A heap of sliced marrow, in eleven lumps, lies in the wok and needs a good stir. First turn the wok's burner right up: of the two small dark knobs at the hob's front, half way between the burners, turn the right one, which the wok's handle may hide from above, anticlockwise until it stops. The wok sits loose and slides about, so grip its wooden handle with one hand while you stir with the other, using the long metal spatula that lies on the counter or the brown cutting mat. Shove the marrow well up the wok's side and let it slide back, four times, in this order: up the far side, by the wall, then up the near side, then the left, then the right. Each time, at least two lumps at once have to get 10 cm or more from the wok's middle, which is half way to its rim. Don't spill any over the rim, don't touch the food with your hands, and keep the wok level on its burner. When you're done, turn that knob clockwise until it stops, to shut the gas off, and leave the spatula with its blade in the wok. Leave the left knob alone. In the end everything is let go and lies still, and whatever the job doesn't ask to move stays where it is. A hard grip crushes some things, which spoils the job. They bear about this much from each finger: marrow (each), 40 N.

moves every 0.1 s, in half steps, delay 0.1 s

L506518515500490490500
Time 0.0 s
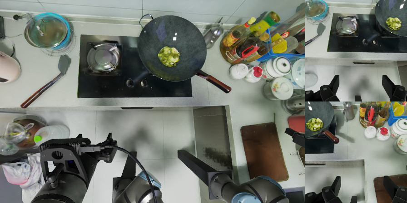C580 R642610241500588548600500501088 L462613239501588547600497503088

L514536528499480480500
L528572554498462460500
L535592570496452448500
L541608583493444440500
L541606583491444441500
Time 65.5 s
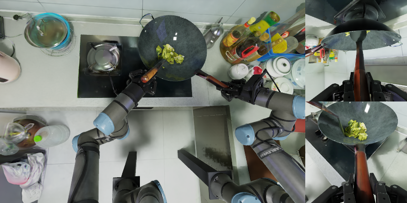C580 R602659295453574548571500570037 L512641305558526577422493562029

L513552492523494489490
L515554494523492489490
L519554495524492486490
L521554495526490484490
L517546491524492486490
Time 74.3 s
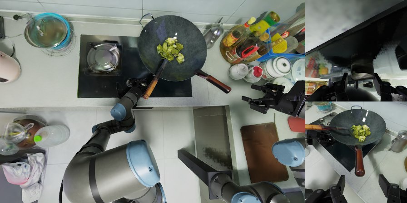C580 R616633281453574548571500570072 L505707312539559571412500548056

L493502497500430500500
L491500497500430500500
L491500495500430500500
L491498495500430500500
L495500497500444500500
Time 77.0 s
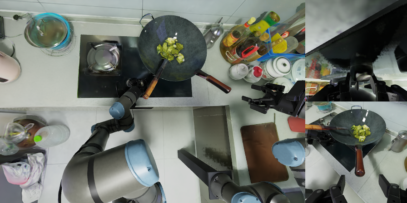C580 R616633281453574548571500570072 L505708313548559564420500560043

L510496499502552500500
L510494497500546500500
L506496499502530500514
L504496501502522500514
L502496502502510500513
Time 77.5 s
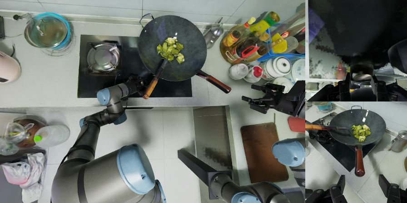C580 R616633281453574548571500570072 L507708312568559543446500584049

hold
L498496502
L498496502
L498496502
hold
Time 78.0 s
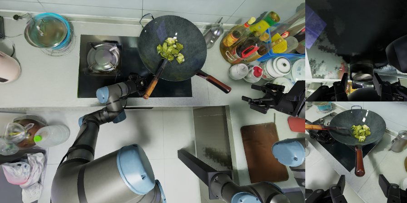C580 R616633281453574548571500570072 L507708312569559541449500586056

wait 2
L491494495
L484488490
L467480481
L458474474
L442470464
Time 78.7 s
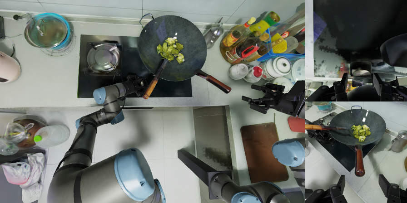C580 R616633281453574548571500570072 L503705310569559541449500586056

L439470459
L430472448
L425472443
L418474436
L417474432
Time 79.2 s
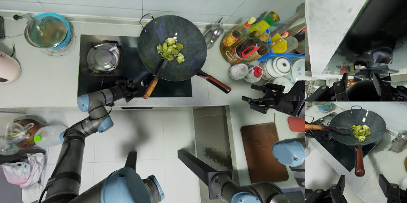C580 R616633281453574548571500570072 L487698299569559541449500586056

L433480443
L449486459
L477496481
L491500491
hold
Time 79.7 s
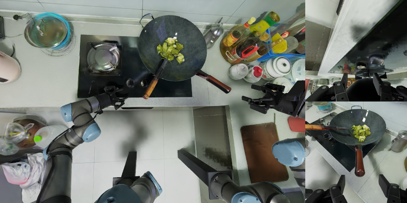C580 R616633281453574548571500570072 L475694290569559542449499586056

hold
hold
hold
hold
hold
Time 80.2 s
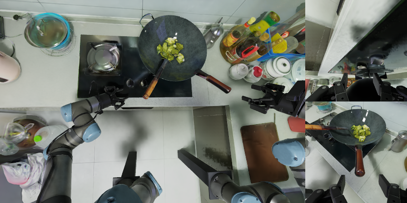C580 R616633281453574548571500570072 L475695289569559541449499586056

hold
hold
hold
hold
hold
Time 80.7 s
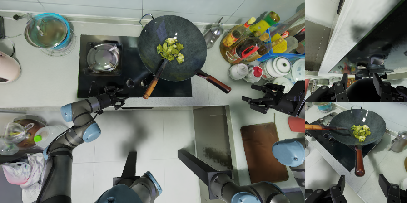C580 R616633281453574548571500570072 L475695289569559541449499586056

hold
hold
hold
hold
hold
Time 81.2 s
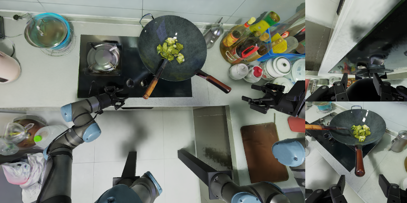C580 R616633281453574548571500570072 L475695289569559541449499586056

done
